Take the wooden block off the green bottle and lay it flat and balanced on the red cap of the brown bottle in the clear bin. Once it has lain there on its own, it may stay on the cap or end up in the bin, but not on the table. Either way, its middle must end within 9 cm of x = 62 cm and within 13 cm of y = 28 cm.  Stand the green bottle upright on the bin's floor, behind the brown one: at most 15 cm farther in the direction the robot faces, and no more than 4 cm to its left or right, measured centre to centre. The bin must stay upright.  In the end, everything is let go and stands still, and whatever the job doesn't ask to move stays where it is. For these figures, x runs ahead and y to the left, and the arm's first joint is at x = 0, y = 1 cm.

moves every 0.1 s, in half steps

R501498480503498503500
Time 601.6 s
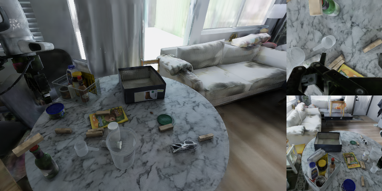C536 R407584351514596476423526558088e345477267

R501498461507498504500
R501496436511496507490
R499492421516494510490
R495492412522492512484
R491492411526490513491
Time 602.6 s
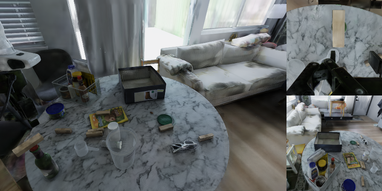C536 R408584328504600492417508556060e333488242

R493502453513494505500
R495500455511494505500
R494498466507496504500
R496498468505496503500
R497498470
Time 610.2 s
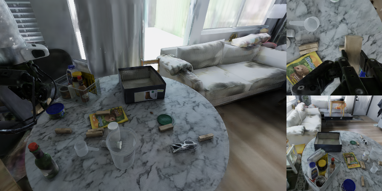C536 R405585350501600502400501506025e357482244

R505496606496456501490
R505496606496456501490
R504496608496456501490
R504496608496456501490
R504496608496456501490
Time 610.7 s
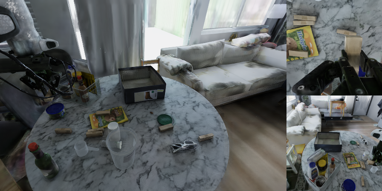C536 R403585368500600501403501477025e365477261

R504496608496456501490
R506496611496456499490
R506496611498456500490
R505496613498456500490
R506496611498456500490
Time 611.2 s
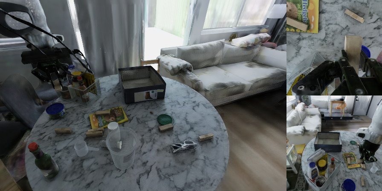C536 R402585385499600501413500450025e368475279

R506496611496458499490
R505496613497460497490
R503496612497460497490
R501496612497460497490
R502494610497462497490
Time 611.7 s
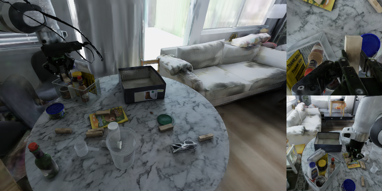C536 R402586404499600502429501429025e367477296

R501492603494466499490
R502490577494476499490
R499490570494480499490
R497488561494482499490
R494486556494484499490
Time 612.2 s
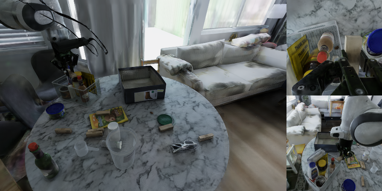C536 R402587417500600502441501419025e365481309

R493486552496486499490
R495486544496492499490
R495486536496496499490
R497486530
R497486528
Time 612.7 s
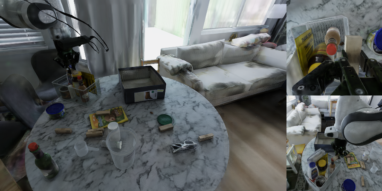C536 R402587424500600502445502416025e364483315

R496486526
R496486526
R497486520
R497486514
R498484510
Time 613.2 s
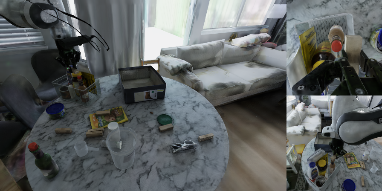C536 R402587427500600502445502416025e364485317

R497484505
R497484503
R497484503
R497486503
R499492504
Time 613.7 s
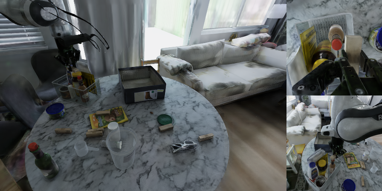C536 R401585428500600501446501416025e364485318

hold
hold
hold
hold
hold
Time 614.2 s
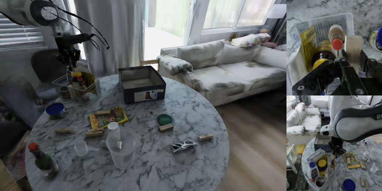C536 R401585428500600500446500416025e364486319

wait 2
R510506511
R519512521
R525528525
R525538525
R521542524
R514530520
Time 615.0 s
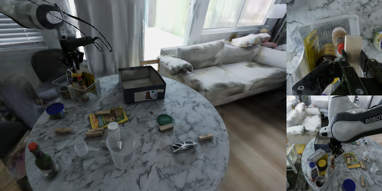C536 R404590430500600499444499417025e364488323

R510524519
R506520516
R505520512504496501490
R504520509504496501490
R506520510504496499490
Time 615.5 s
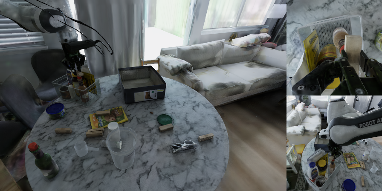C536 R405593431500600498444498417025e365490325

R506520510504496499490
R504520509504496499490
R502516509504496499490
R502512507504496499490
R502508507504496499490
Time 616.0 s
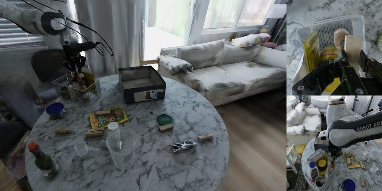C536 R405596432500600498444498417025e365491326

R503504505504496501490
R505504505504496501490
R505504505504496501490
R503504505504496499490
R501504502
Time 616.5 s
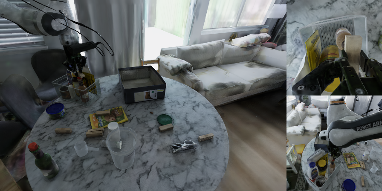C536 R405596433500600499445499417025e365491327

hold
R497502497
R499502496
R499500496
R499498496
R499498496
R499498496
R499498496
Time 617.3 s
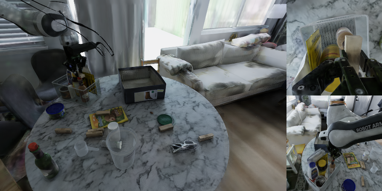C536 R405597433500600500445500416025e365491327

R499498496500500500523
R499498496500500500523
R499498496500500500523
R499498498500500500515
R500496500500500500506
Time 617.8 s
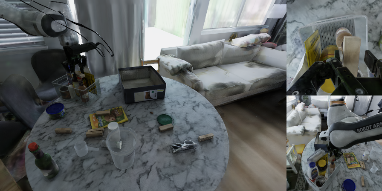C536 R405597432500600500445500416048e365491326

R500496502
hold
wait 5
R500476500
R500452498
R500430482
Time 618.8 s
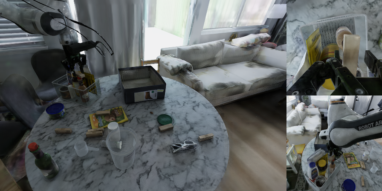C536 R405594432500600501445501416048e365490325

R503416462498502500500
R506432434496512499500
R508454411496522499500
R508480393497530497500
R504496384495534497500
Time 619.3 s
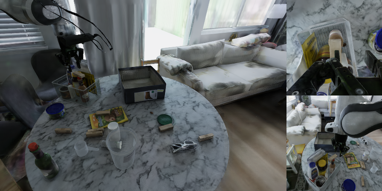C536 R406584422499600501439500421048e366483314

R500500385497536497500
R499502388499538498500
R500500393501540496505
R500500393501542496505
R500498393503542497505
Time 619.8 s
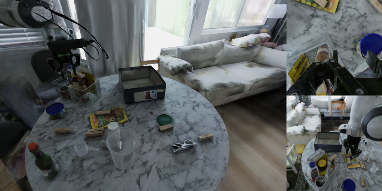C536 R406584404498600498423498436053e367478299

R502498393503544497500
R504498394503544497500
R506498394503544497500
R506496394503546497500
R505496396503546495500
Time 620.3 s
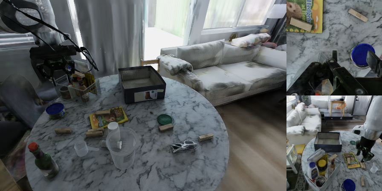C536 R407584386498600498410497457055e368475281

R505496398503546495506
R505496398503546495506
R505496398503546495506
R505496398503546495500
R505498398501546496500
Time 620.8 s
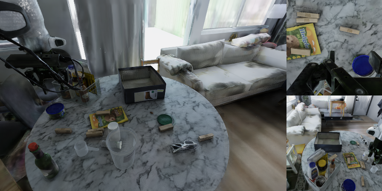C536 R407584368498600499402498481063e366476264

R505498396501546496500
R504500394501546496500
R504502394499546496500
R502504391499544496500
R504506394499544496500
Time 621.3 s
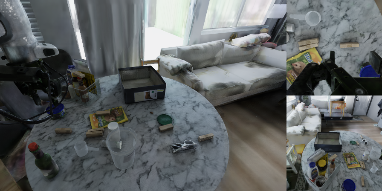C536 R408586351498600500400498507063e359480248

R504508394499544496500
R504510394499542496500
R504514394499540496500
R503516398499538496500
R502510424499530496500
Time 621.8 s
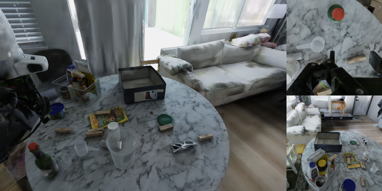C536 R408589334498600501404498528063e349487236

R502510433499526496500
R504508441497524495500
R506508444497522497500
R507508448497520497500
R506504460497516497500
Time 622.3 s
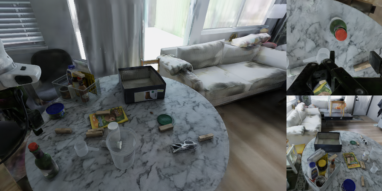C536 R408591325499600501407499538063e341492231

R507502465499512498500
R506502468499510498500
R506502468499510498500
R506502467497508497500
R506502467496508499500
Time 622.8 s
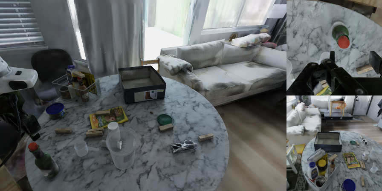C536 R408592321500600501408499540063e337495228

R506502467498508500500
R507502473498506500500
R508500477498506500500
R507498481
R508498483e505510487
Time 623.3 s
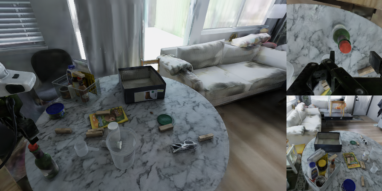C536 R408593319500600501409499542063e335497227

R508496485e505508487
R507496487
R504496493
R503496497
R502496500
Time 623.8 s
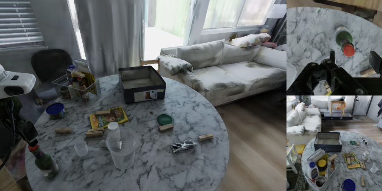C536 R409593317500600500410500543063e335498226

R500496502
R500496502
R501496502
R504498501
hold
